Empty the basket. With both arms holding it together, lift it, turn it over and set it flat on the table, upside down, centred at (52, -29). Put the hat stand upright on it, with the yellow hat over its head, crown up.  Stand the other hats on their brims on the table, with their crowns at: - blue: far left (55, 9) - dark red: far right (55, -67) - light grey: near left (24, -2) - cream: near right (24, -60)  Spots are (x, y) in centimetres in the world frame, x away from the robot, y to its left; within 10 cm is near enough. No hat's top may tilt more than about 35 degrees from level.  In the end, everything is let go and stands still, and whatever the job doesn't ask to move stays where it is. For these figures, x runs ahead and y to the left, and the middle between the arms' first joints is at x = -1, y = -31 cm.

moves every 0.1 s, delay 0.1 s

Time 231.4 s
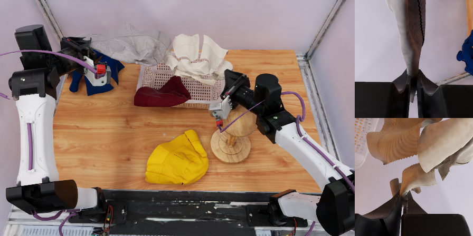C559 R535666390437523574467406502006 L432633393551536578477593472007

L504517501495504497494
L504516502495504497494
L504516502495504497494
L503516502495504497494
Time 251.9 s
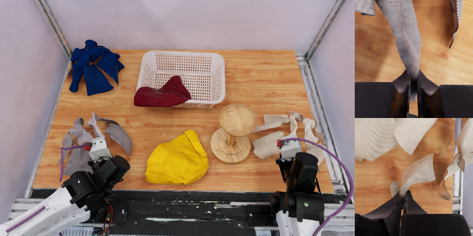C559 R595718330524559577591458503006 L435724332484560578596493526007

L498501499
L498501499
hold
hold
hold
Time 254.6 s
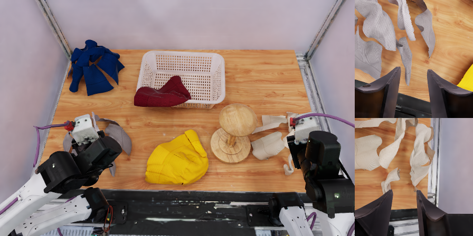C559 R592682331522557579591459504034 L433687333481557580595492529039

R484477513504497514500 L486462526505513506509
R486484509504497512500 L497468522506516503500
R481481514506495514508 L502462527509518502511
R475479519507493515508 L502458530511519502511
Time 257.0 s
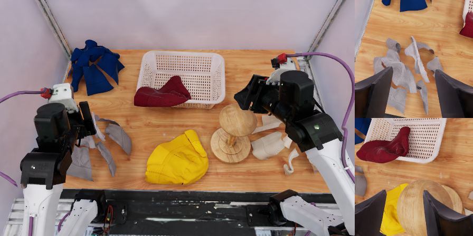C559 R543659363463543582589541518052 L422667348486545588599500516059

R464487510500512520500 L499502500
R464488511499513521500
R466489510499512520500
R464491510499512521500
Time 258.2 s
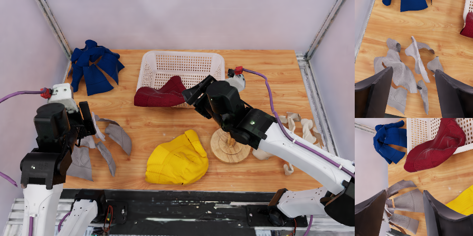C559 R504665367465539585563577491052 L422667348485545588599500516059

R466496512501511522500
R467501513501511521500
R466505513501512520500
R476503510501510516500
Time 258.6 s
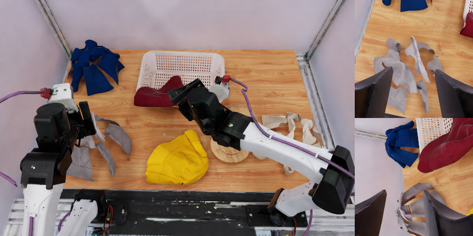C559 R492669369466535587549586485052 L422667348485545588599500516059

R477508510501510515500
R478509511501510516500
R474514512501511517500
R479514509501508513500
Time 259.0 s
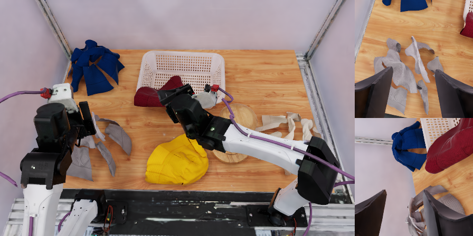C559 R482676372469531590535592480052 L422667348485545588599500516059

R479514509501508513500
R478511510501509515500
R473515511501510517500
R478512509501508514500
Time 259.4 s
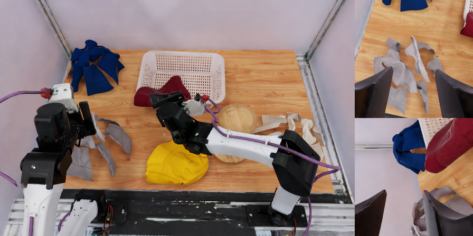C559 R476683374472530591526594477052 L422668348485545588599500516059

R481511509502507513500
R485508510503507513500
R484511511503507514500
R486511508502505510500
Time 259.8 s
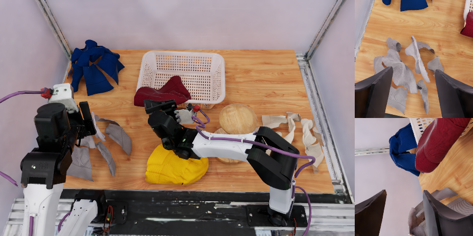C559 R470693375475529592516595475052 L422668348485546588599500516059

R491510506502503508500
R496503505503502507500
R498501505503502506500
R500508504502502503500
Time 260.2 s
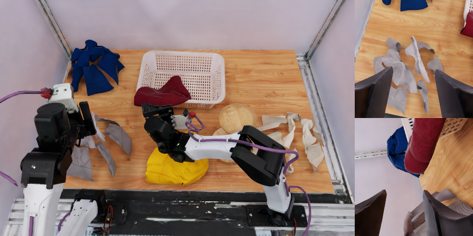C559 R466699376475527593509596475052 L422668348485546588599500516059

R503514503
R504515502
R505514502
R505513502
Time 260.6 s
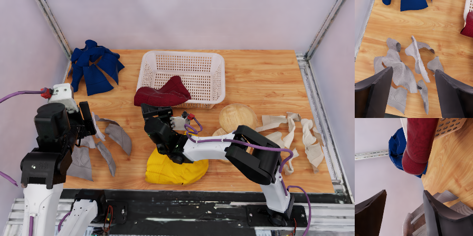C559 R466702377475525594507597476052 L422668348485546588599500516059

R505513502
R505514502
R505512502
R505509501
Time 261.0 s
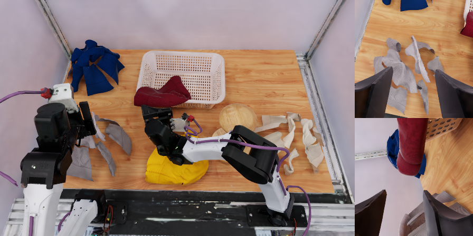C559 R465705377475525594506597476052 L422668348485546588599500516059

R506506501
R506504501
R506505501
R506505501
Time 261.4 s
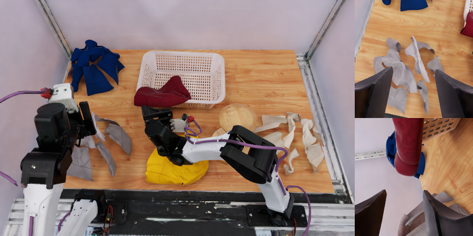C559 R465705377475525594506597476052 L422668348485546588599500516059

R505504501
R504501502
R502500502
R502499502
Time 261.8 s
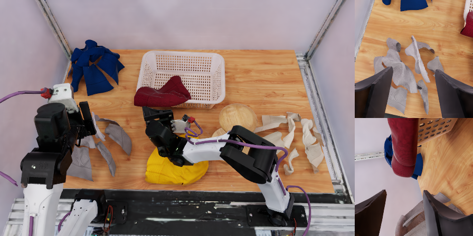C559 R466707377476525594507597476052 L422668348485546588599500516059

R502499502
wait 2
R498502509
R495504519
R492505525
R489503528
R486499523501497501500
R485494513501496502500
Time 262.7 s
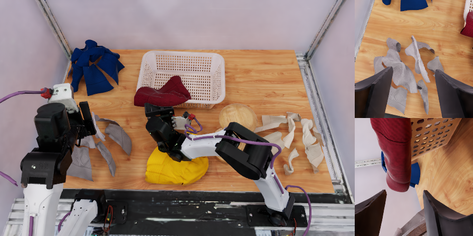C559 R467710384480526594508596475052 L422668348485546588599500516059

R485494510501495502500
R485494509501495502500
R486494512501496502500
R487494513501496502500
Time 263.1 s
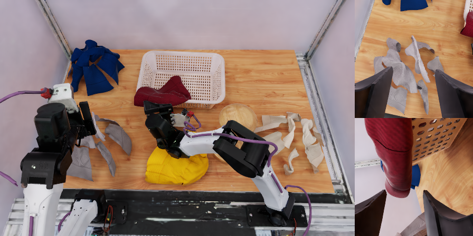C559 R466711387479526594509596475052 L422668348485546588599500516059

R487495512501496502500
R487495511501496502500
R487494509501496502500
R487493507501496502500
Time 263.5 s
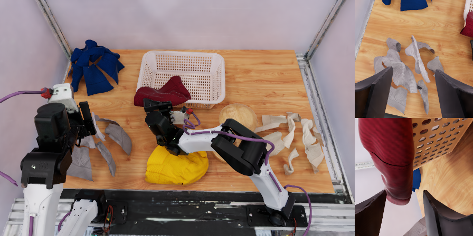C559 R466712390479526594509596475052 L422668348485546588599500516059

R488492505501496502500
R489492504501496502460
R489493503500496502460
R489493503500496502460
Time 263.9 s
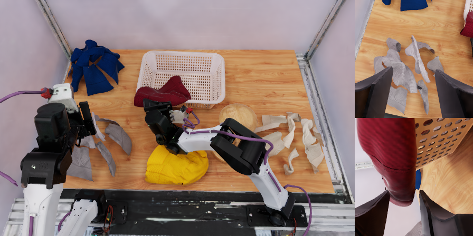C559 R465711390479526594508597476036 L422668348485546588599500516059

R491496502500497501471
R494499500500498500471
R496501499500498499472
R498501498
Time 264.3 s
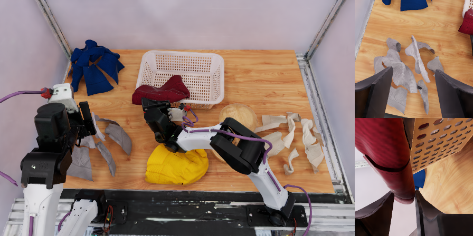C559 R463710392477525594507597476030 L422668348485546588599500516059

R498501499
R499501498
R499500499
hold
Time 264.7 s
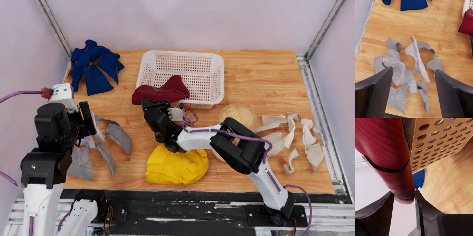C559 R463710392476525594508597476030 L422668348485546588599500516059

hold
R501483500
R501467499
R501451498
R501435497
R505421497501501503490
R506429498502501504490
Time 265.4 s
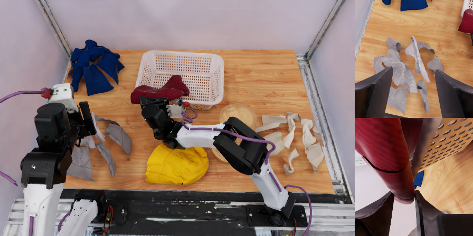C559 R462705392476528593512596474027 L422668348485546588599500516059

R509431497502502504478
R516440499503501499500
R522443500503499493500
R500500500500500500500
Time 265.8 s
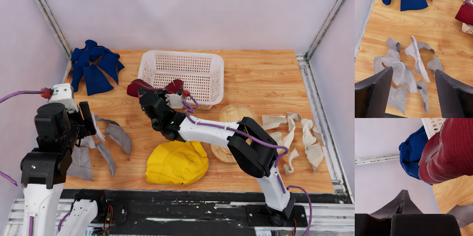C559 R462689392475526593510596476000 L422668348485546588599500516059

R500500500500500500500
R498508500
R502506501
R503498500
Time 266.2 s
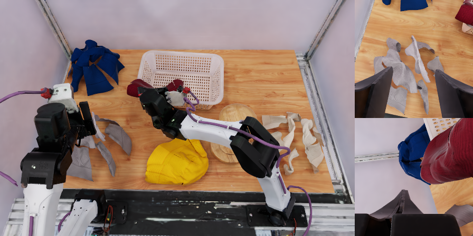C559 R462688392474527593514596476000 L422668348485546588599500516059

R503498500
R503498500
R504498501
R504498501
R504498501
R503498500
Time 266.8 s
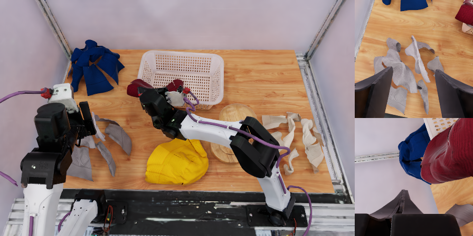C559 R462688392474527593512596475000 L422668348485546588599500516059

R503499500
R499503489504508501524
R496508479506514501524
R495508479506513501522
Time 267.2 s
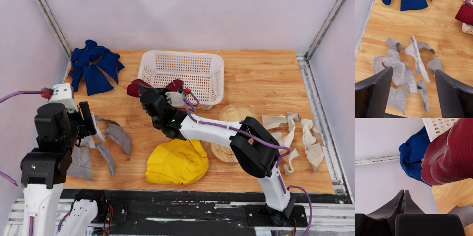C559 R463688392477526594511597476013 L422668348485546588599500516059

R490517480506513500518
R493526488506513499517
R496530495506514498512
R496528499505512498509
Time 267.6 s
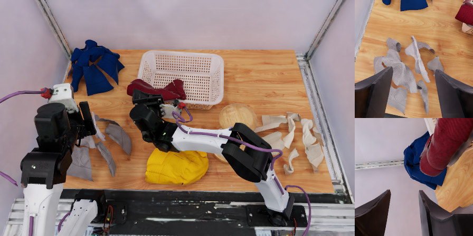C559 R460691385488519597507598481041 L422668348485546588599500516059

R494518498505509499507
R493509500504507500505
R492504501504505501500
R491503501503504500500
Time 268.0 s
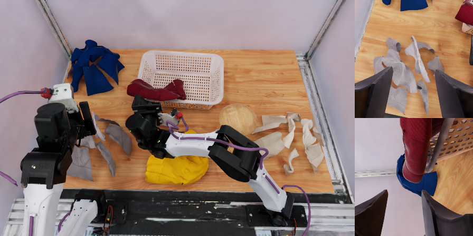C559 R460698385497516599508598484048 L422668348485546588599500516059

R491507500503503500500
R490510499502502498500
R490511498502502498500
R491507498
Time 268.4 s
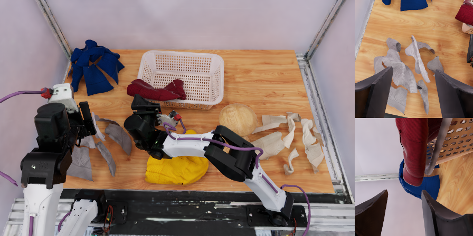C559 R460700386501514599506599486048 L422668348485546588599500516059

R491503497
R492502497
R491501497
R491502497500499497500
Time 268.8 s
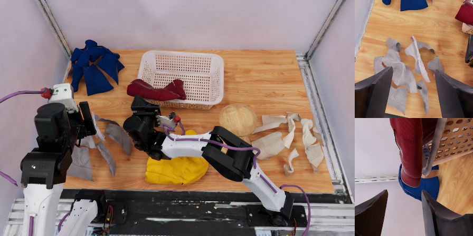C559 R460700387502513599506599487048 L422668348485546588599500516059

R492503497500498497500
R496505497500499497500
R499505499
R500504500
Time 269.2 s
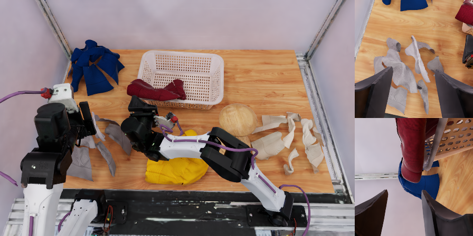C559 R457700386501512599508599488048 L422668348485546588599500516059

R501502501
hold
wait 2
R508500502503501500500
R516501503506501500500
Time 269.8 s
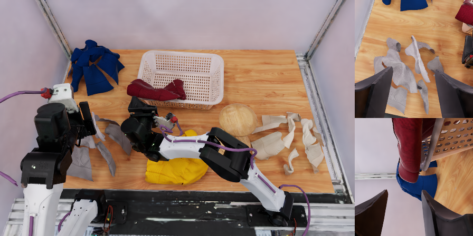C559 R457701386501512599508599488048 L422668348485546588599500516059

R523503503507502499500
R526504504507502498500
R522497505508502500500
R517492506506502501500
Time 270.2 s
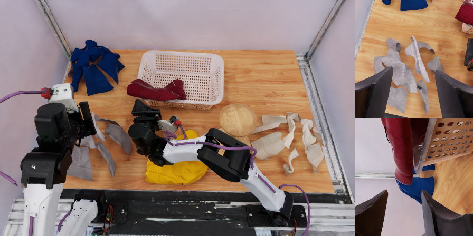C559 R461704385501507600511599493048 L422668348485546588599500516059

R516493506506502501500
R515497505504501500500
R516502504504501499500
R516504505504501498500
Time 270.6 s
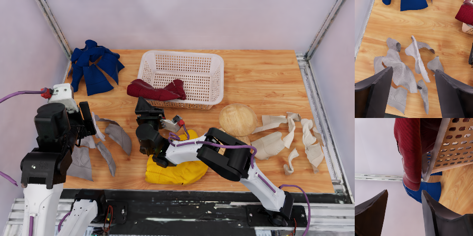C559 R464701385503501600508600499048 L422668348485546588599500516059

R516504505504501498500
R513506505503501498500
R510508504
R507508503
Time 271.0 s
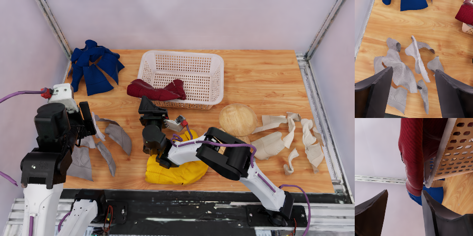C559 R467700386505497600508600503048 L422668348485546588599500516059

R506508502499499497500
R506509502499499497500
R504508503499499497500
R501502502
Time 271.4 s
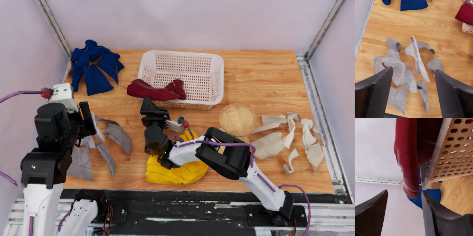C559 R469702386505497600509600503048 L422668348485546588599500516059

hold
R497499499
R497499499
R498499499
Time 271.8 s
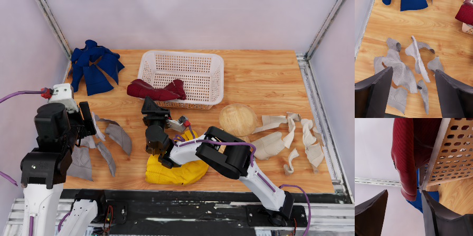C559 R469702387506497600510599502048 L422668348485546588599500516059

R498499499
hold
hold
hold
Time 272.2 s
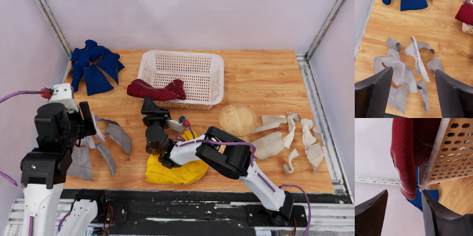C559 R469702387504497600511599502048 L422668348485546588599500516059

R501497500
R503496501
R504495502
R505493502
R505491502
R504490502
R503488505
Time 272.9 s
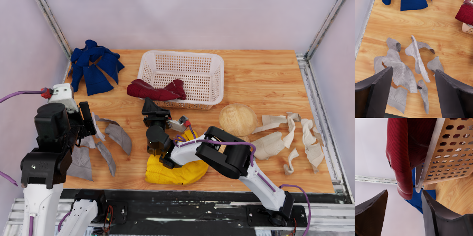C559 R469704387504498600512599502048 L422668348485546588599500516059

R502487508
R503487512
R502487514
R501487514
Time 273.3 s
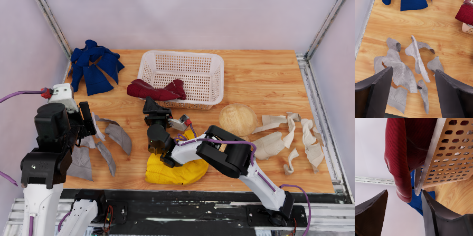C559 R470704389504498600512599502048 L422668348485546588599500516059

R498486514
R496485513501500503500
R496486513501500503500
R496489511
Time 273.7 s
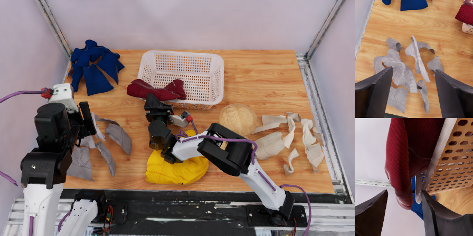C559 R471703392504498600513599502048 L422668348485546588599500516059

R497491511
R497492512
R497493511
R497494509
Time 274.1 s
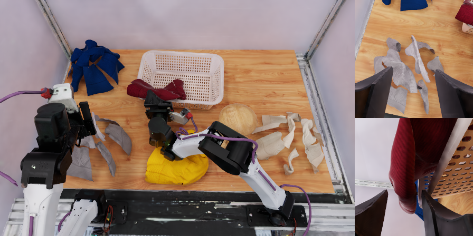C559 R471702394504497600512599502048 L422668348485546588599500516059

R497496506
R496497504
R496497504
R497498503
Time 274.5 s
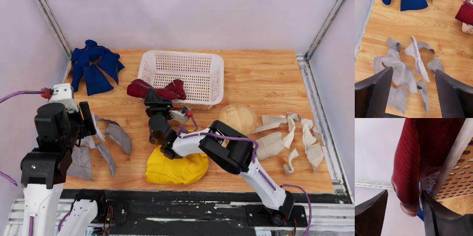C559 R471701395504497600512599502048 L422668348485546588599500516059

R498501502
R499503501
R500502501
hold
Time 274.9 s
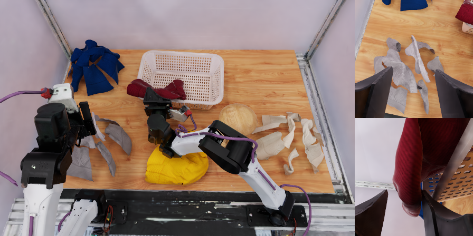C559 R470700396504497600510599502048 L422668348485546588599500516059

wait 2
R500500501
R500500502
R500500502500500500460
R500500502500500500460
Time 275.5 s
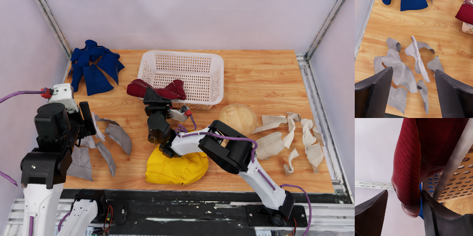C559 R470700396505497600510599502042 L422668348485546588599500516059

R500500501500500500464
R500500500500500500476
R499500500500500500476
R499500499500500500476
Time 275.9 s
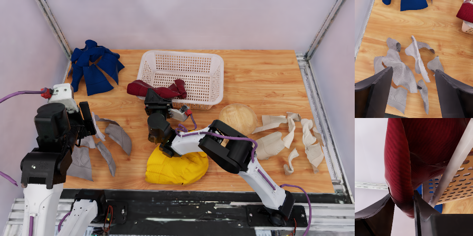C559 R471700397505497600510600502026 L422668348485546588599500516059

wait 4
R500495500
R500490500
R500486500
R500481500
R501476499
R502472499
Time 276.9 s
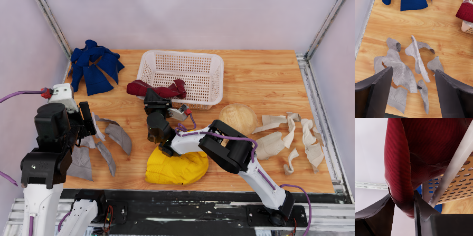C559 R470700397505498600511599502026 L422668348485546588599500516059

R502467498
R503462499
R503463499
R503464499502500503490
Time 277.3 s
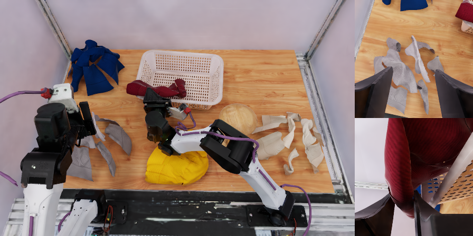C559 R470700397505499600514599500026 L422668348485546588599500516059

R503466498503500504490
R503467498503500505490
R503467498503500505490
R503467498503500505490
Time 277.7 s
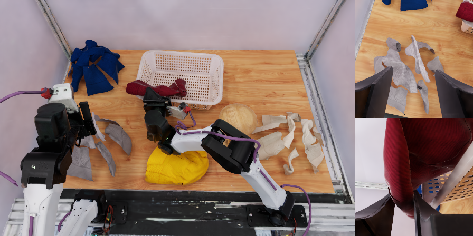C559 R470699397505500600515599499026 L422668348485546588599500516059

R503468498504500505490
R502475498503500505490
R501487499502500503490
R500498500
